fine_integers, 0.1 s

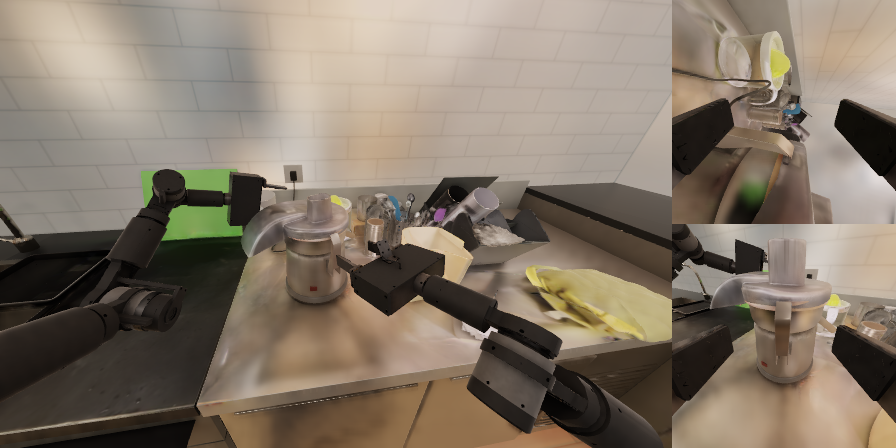R 542 44 234, 66 72 -21, 74 -67 1, 85. L 780 334 240, 69 -68 -26, 19 -17 97, 86. Base. Head 11 29. Camera 141 15 529, 86 17 -48, 20 -98 1
54217,4352,23413,-19274,-8624,-15695,8496,77980,33403,23974,17177,7286,5473,8593,0,0,0,2004,4974

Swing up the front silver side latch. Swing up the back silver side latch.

54369,3536,24039,-19289,-8572,-15803,8598,77886,34043,24352,17194,7297,5466,8578,0,0,-5,1999,4971
